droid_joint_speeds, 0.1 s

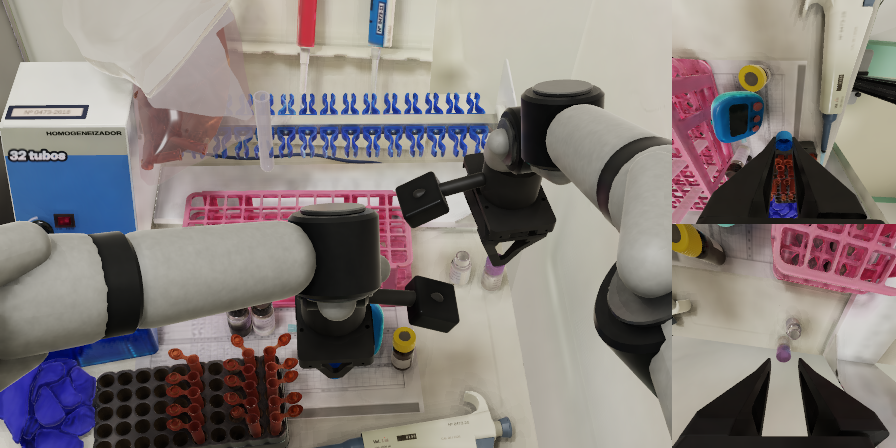R joints -82 10 -113 -31 38 -3 -61, 557 -206 71, 0 0 -100, 99 12 0, 33. L joints -74 12 -82 -86 24 61 -47, 431 -29 64, 0 -1 -100, -100 1 0, 19. Camera 13 -6 786, 63 -4 -78, -6 -100 0

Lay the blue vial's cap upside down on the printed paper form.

[0.00, 0.00, 0.00, 0.00, 0.00, 0.00, 0.00, 0.62, 0.03, 0.00, -0.02, 0.03, -0.01, -0.03, -0.02, 0.92]
